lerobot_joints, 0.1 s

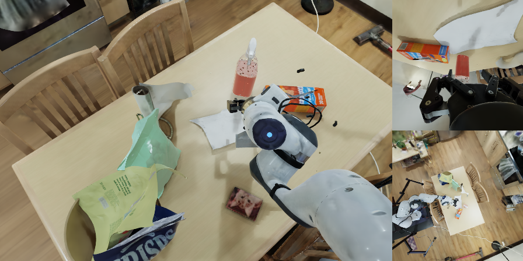R joints 43 70 -49 -96 14 174 52, 776 -61 141, 51 -49 -71, 64 76 -6, 88. Camera 499 395 918, 35 -29 -89, -64 -77 0
{"j1.pos": 42.9, "j2.pos": 70.3, "j3.pos": -48.9, "j4.pos": -96.3, "j5.pos": 14.4, "j6.pos": 173.8, "j7.pos": 51.7, "grip.pos": 100}

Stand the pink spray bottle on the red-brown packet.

{"j1.pos": 43.6, "j2.pos": 77.8, "j3.pos": -53.2, "j4.pos": -89.2, "j5.pos": 16.3, "j6.pos": 169.6, "j7.pos": 58.9, "grip.pos": 100}
